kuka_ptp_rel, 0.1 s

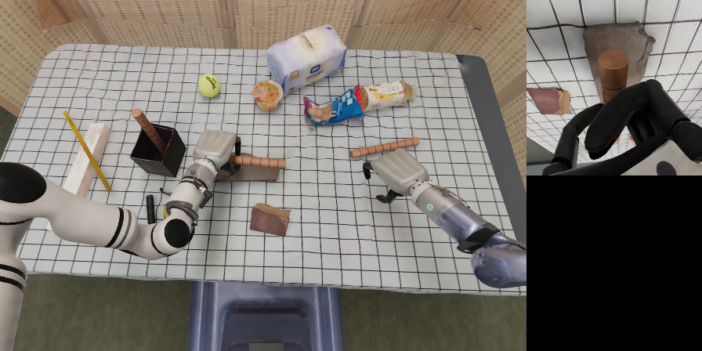R joints 40 -66 -1 -100 -61 48 -16, 369 -262 86, -10 25 -96, 93 36 0, 45, tips -9 87 126, -20 126 145, -22 77 84, -37 81 73, -51 82 59. L joints -64 -95 -9 -92 20 67 38, 438 78 82, 3 -50 -86, 100 -6 7, 22, tips -4 93 120, 16 114 145, 16 79 82, 31 83 70, 47 86 60. Camera 142 7 739, 36 1 -93, 1 -100 -1

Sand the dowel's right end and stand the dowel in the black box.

R: GRIP(49.9)
L: PTP_REL {A1 -0.06, A2 0.30, A3 1.70, A4 -1.46, A5 2.86, A6 1.77, A7 1.16}
L: GRIP(0.0)
